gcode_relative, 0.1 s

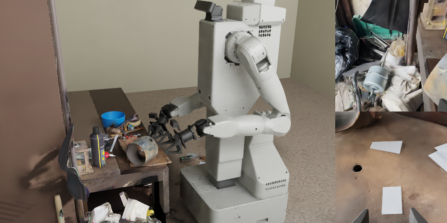R 403 -106 35, 68 56 -47, 58 -80 -11, 35. L 451 236 137, 94 0 -35, 0 -100 1, 90. Camera 961 1703 882, -32 -88 -34, -94 34 0

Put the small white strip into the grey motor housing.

T1 G91 G1 X0.7 Y1.0 Z-0.3 A0.0 B0.0 C0.0 S36.1
